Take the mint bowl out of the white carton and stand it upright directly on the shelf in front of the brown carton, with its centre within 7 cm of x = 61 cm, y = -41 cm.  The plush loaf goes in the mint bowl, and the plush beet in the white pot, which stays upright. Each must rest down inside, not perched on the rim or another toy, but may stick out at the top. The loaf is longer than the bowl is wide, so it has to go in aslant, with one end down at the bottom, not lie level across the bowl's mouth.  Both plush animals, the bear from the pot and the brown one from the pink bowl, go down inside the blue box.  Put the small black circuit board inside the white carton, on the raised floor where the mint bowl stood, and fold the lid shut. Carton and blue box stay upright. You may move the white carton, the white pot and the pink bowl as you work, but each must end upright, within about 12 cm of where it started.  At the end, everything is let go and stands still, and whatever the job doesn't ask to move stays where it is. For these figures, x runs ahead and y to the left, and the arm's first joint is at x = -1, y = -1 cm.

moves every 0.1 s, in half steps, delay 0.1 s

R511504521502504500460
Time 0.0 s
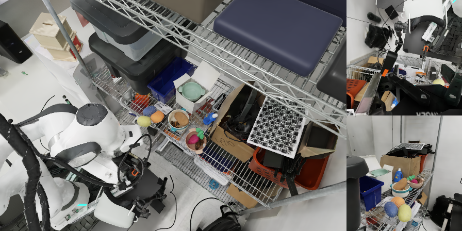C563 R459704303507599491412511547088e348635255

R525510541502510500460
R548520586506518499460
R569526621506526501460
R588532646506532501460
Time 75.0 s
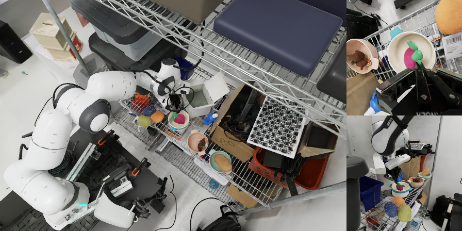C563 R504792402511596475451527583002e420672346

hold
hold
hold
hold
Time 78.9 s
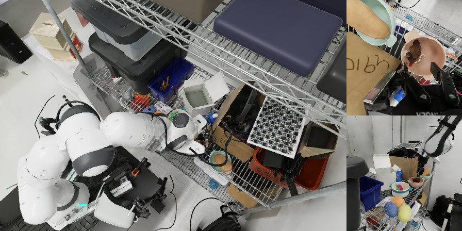C563 R531789358529595511405526519052e435655310

R498502500503496495500
R500502498503498495500
R499502496
R501502494
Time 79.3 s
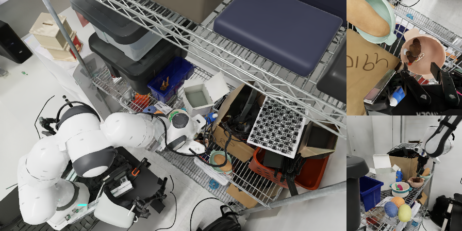C563 R531789358529595512405527517052e436655310

R499504494
R499502494
R499502496
hold
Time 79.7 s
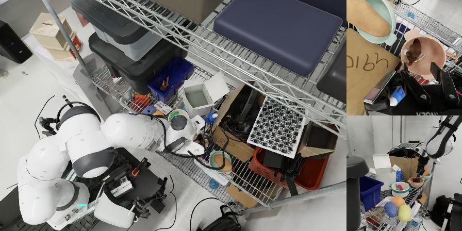C563 R531789358531594513406528517052e436655310

hold
hold
hold
R508522499488500502500
R516546498478500503500
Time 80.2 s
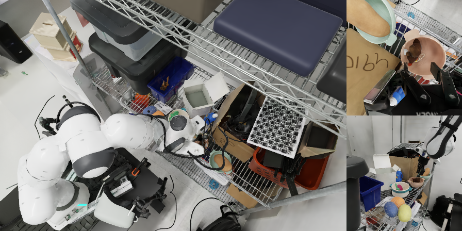C563 R531789358531594513406528517052e436655310

R520566499472500504500
R526576508470502505500
R532572511476502504500
R538562510482504501500
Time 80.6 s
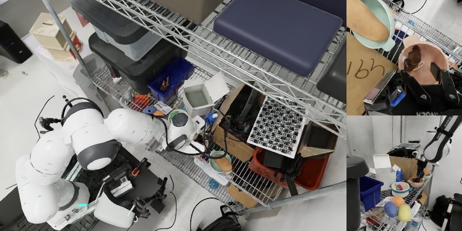C563 R531795356529595505405529513052e436659316

R537554504488504500500
R536548500490504500500
R526542498492504501500
R516538498494504501500
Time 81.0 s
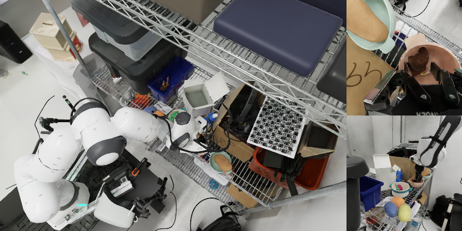C563 R535804357529596500405529511052e439667321

R510526500494504501500
R509516503496504501500
R509510503496504501500
R509508503496504501500
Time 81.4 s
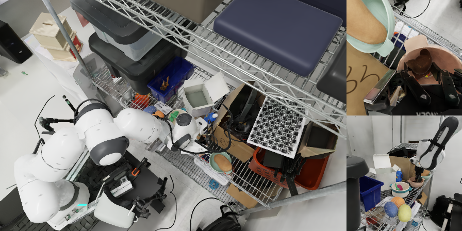C563 R536807357529596499405529510052e440669321

R509508503496504501500
R507508503496504501500
R506508501
R504506501
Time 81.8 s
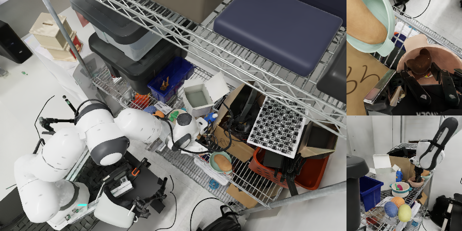C563 R536808357529596498405529511052e441670322

hold
hold
hold
hold
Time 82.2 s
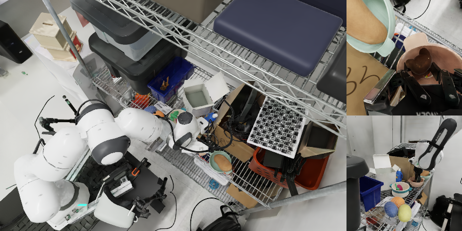C563 R537808357529596497405529511052e441671322

hold
hold
R498498498500500500460
R498498498500500500460
R498498498500500500460
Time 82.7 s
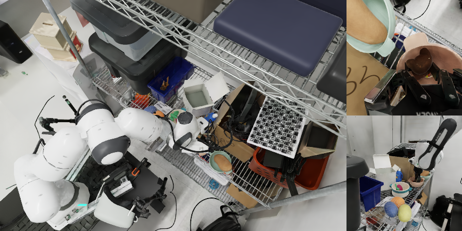C563 R537808357529596497405529511048e441671322

R498498498500500500460
R490476498500500500460
R500500500500500500460
hold
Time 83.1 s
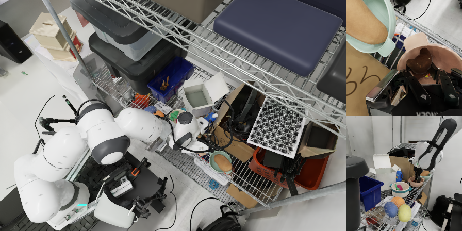C563 R537808357529596496405529511044e441671322

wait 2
R491478497
R483458497
R480432499
R472408500501500504490
R458388504500494512490
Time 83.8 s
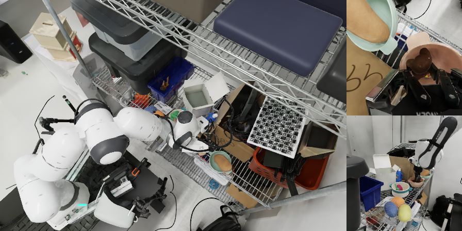C563 R537805358530595497405530511044e440669322

R445376511499488518490
R439384513499484522490
R439396512501482522490
R453424507505486517490
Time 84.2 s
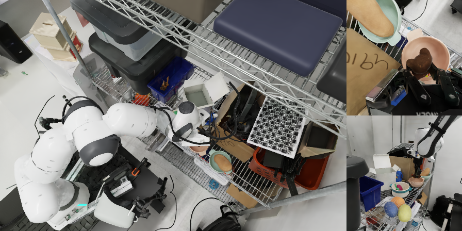C563 R533790360524597495403524507044e436660318

R463450508506488513490
R472474504505492509490
R476488504505494507490
R478492503505496507490
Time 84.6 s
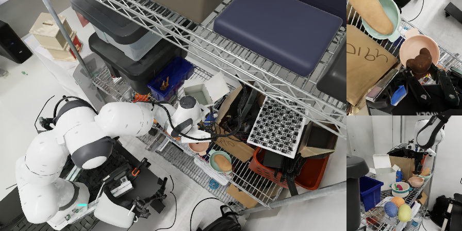C563 R531783360520598495402520503044e433655315

R480490503505496507490
R483490505507496505490
R486488502505496503490
R490488500
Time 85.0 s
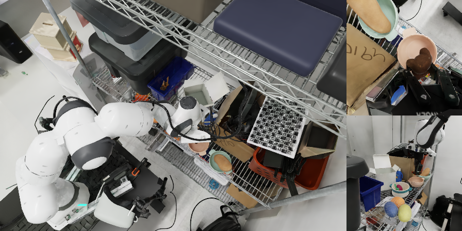C563 R529783361518598497402518502044e433654315

R494492499
R496496501
hold
hold
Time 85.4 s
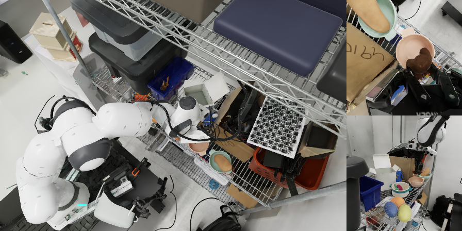C563 R528782361517599498401517502044e432653314

R502504502
R504502501
R504502501
R504502501
R504502501
R504502501
R504502501
R504502501
R504502501
R504502501
R504502501
R504502501
R504502501
R504502501
R486494516501494504490
R471486533501488506490
R442468568502476512490
R417452594503466518490
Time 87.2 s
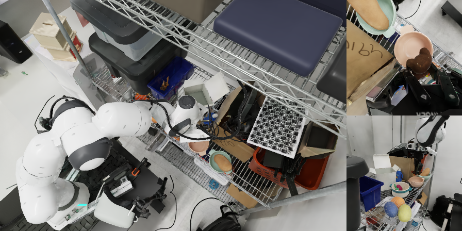C563 R526782363516599499401516498044e432652314

R400434609503460522490
R390424614504456524490
R390422612504454524490
R390424610506452523490
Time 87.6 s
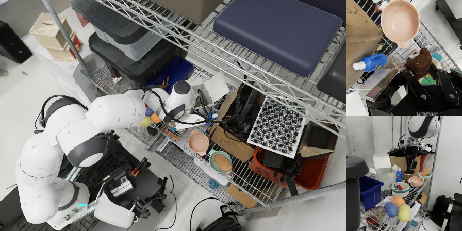C563 R513774382506600504402507479043e429650315

R398432613508452523490
R405438618510454523490
R423452631513456520490
R442466645515458520490
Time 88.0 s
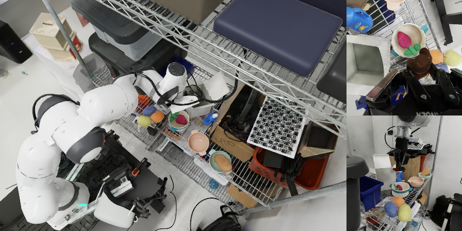C563 R497764401494599509410499457043e426649317

R466488659517460520490
R488506670519464519490
R502522672521468519490
R508532671521470519490
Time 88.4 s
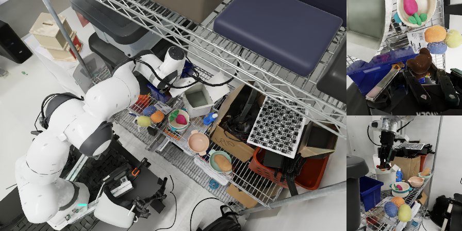C563 R490759423484597516420497440043e429657324

R507558647517478516490
R505580625514484512490
R496604592509490509490
R490614564505494505490
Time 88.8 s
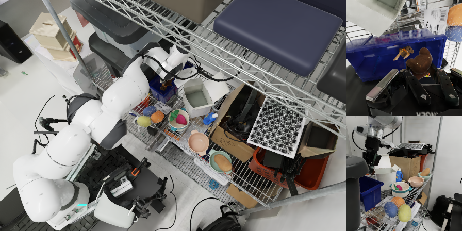C563 R489767444476595522428497431043e434677336

R485616545
R483610537
R489598534
R491588532
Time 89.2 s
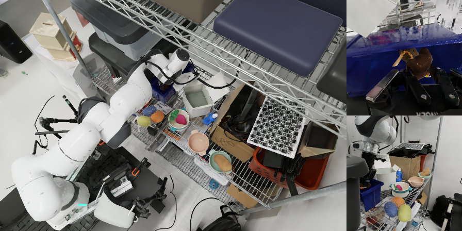C563 R485785450472593522429495430043e435692342

R494578529501500494490
R496570527501500492490
R497554517501498492490
R497540507501498492490
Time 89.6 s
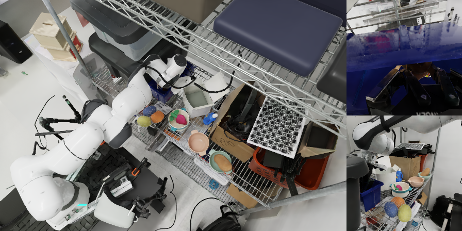C563 R482797453471593523429495430043e433701344

R500522502499498494490
R500512502499498494490
R500506502499498494490
R500504502499498494490
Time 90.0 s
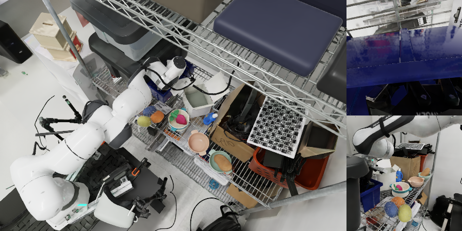C563 R482800453472593524428496430043e433704345

R500504500497498494490
R498506500497498494490
R498506500497498494490
R498504500
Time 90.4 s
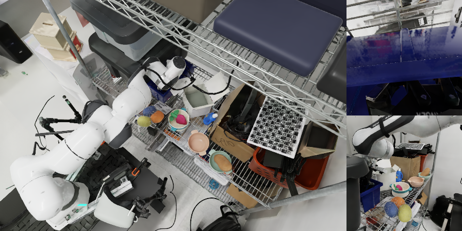C563 R482800454473593523428497430043e433704345

hold
hold
hold
R498498498
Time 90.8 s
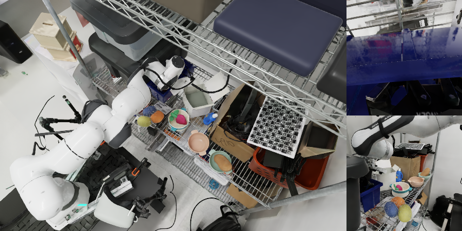C563 R482801454474594523429498430043e432704345

R498498498
R498498498
R498498498
R498496498
R498496498
R498496498
hold
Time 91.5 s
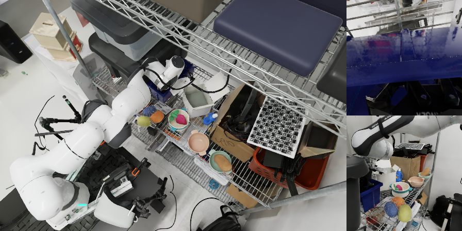C563 R482801454474594522429497430043e432703345

hold
hold
hold
hold
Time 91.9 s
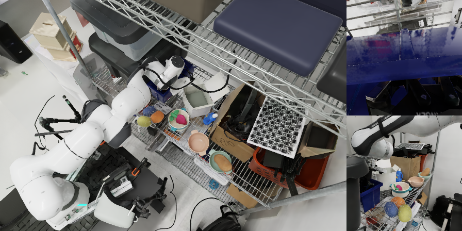C563 R482801453474594522429497430043e432703345

hold
hold
R502500500502500502518
R502500500502500502518
R502498500502500502518
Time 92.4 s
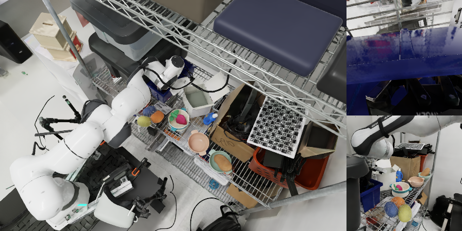C563 R482801453474594522429497430046e432703345

R502498500502500502511
R506476489
R509454478
R518424471
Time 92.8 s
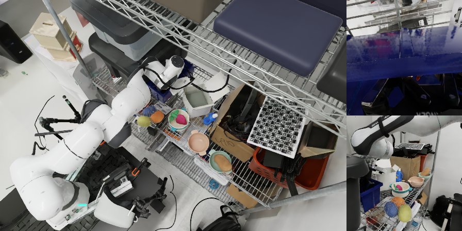C563 R482800453474594523429497430061e433701345

R521402466
R529376465
R533362465
R507372444496500503500
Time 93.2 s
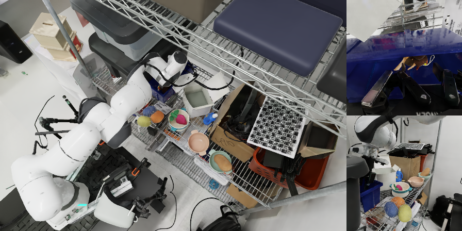C563 R487786451476594524428500431061e435691341

R492412447
R463426421497506505500
R436452403498512502500
R437470411500512500500
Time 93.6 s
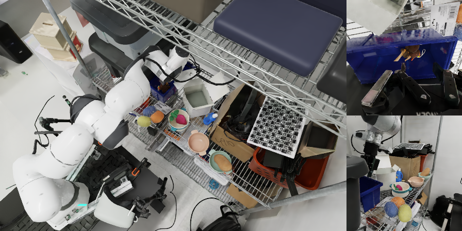C563 R489770444477594525427500432061e434676335

R413482384500516498500
R390492365500520498500
R376488351503524495500
R352508353504530497500
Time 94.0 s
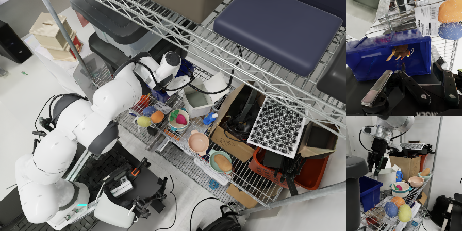C563 R482766435480594529422503437061e431660325

R324542355500532500500
R309590392501532504500
R320610437505534503500
R355598494514534500500
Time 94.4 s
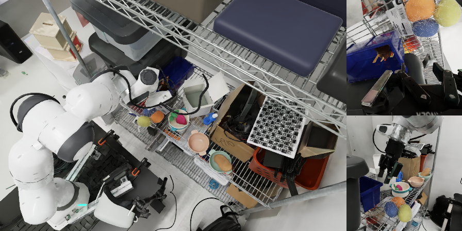C563 R459769418488592537412508453061e419642315

R386582536520534501500
R404570561523532503500
R415572576525532504500
R433566575523528506500
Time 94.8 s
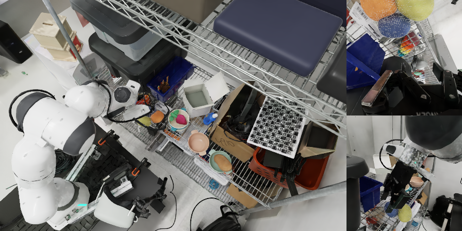C563 R441781417495590544407511466061e418643318

R445560573519524507500
R467544562515518508500
R482530553513514506500
R498514549511510504500
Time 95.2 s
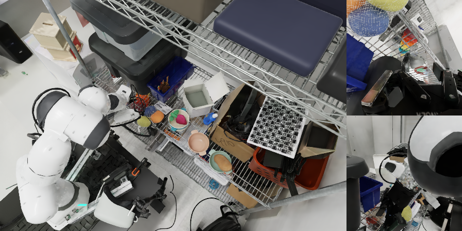C563 R429791421500586551403513478061e425653325

R505504548509508505500
R509500547507506505500
R511498545507504505500
R511498545507504503500
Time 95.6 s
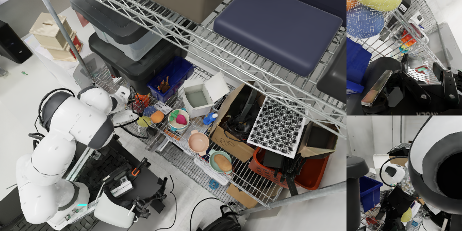C563 R428792422500585552403513480061e427656326

R509498543507504503500
R508500537505504503500
R507502529
R505502517
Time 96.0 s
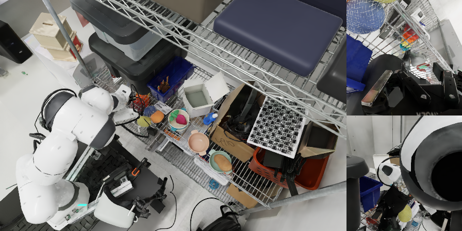C563 R428792425500584554402512481061e428657327

R501502508
hold
R501500496
R503498493
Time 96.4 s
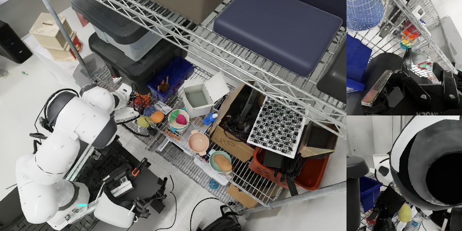C563 R429792428500583555402511483061e429659328

R503498493
R503498493
R503498493
R501498496
R499496496
R499496496
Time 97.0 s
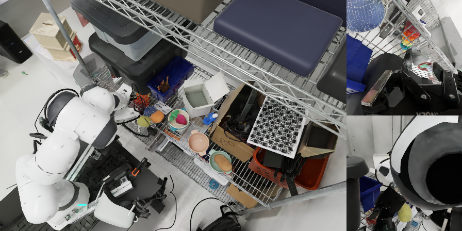C563 R429793428500584555402511483061e429659328

R499496496
R499496496
R497498496
R497500496
R497500496
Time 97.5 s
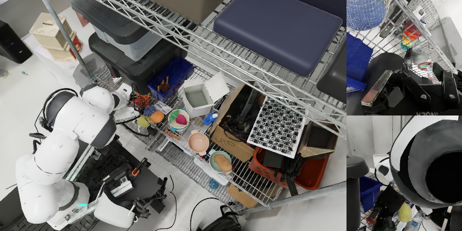C563 R429792428500584555402512483061e428658328

R497502496
hold
hold
hold
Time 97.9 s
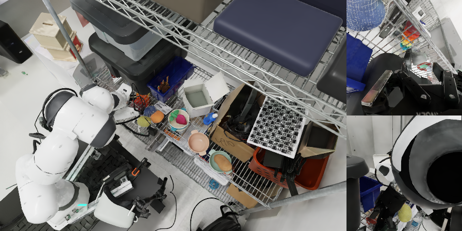C563 R429792427500584554402512482061e428658328

hold
hold
R509512521506500501478
R518526540512500500478
R522538551516502500481
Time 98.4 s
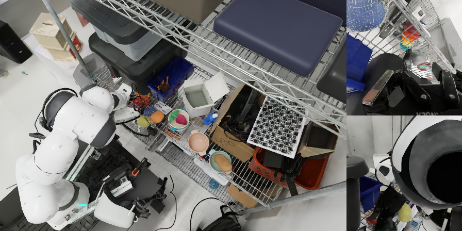C563 R429792428500584554402512482053e429659328

R525552559518502499491
R525558557516504500500
R521558555514504500500
R519554556512502500500
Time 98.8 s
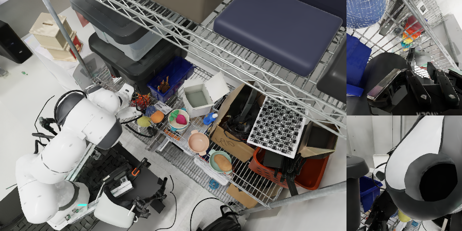C563 R431797432500582558402512482038e432666330

R517550556512502498500
R514544550510502496500
R511540545508502497500
R508530535508502497500
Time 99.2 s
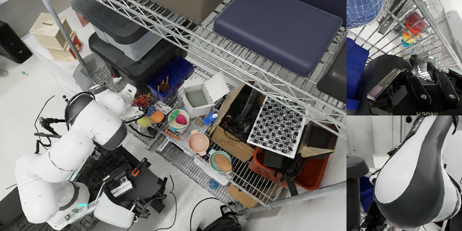C563 R432802437499581559402511483038e435673333

R508522527508502497500
R509516521508502497500
R511514517507502495500
R510512515505502495500
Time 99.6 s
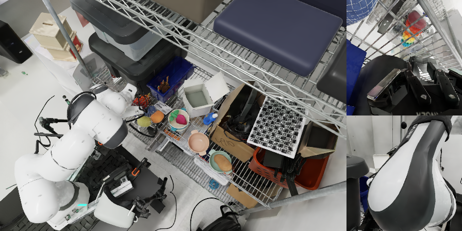C563 R431804439499580560402511483038e435675334

R510512515505502495500
R508512513
R505510509
R503506506
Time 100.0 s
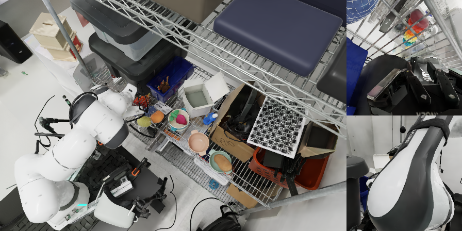C563 R433805441501579561402513484038e435677335

hold
hold
R500494500
R498496498
